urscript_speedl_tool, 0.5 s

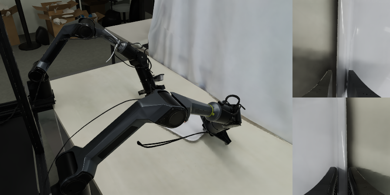R 244 638 741, -10 78 62, 63 53 -57, 9. L 49 638 918, 37 85 -38, 63 -53 -57, 9. Camera 656, 0 55 84, 100 0 0

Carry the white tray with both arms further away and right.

speedl(in_tool([0.001, 0.000, 0.001, 0.00, 0.00, 0.00]), a=5) # right
rq_move(255) # right
speedl(in_tool([0.002, 0.000, 0.000, 0.00, 0.00, 0.00]), a=5) # left
rq_move(255) # left
